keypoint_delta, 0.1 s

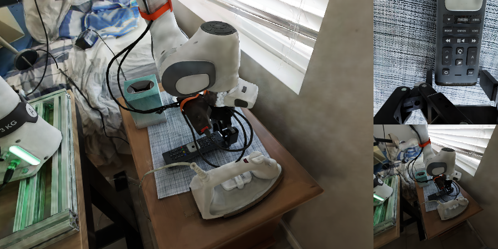R 37 530 417, 0 100 0, -40 0 92, 64. Camera 542, -10 73 67, 99 13 0

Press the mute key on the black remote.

R500496500502500496499500504
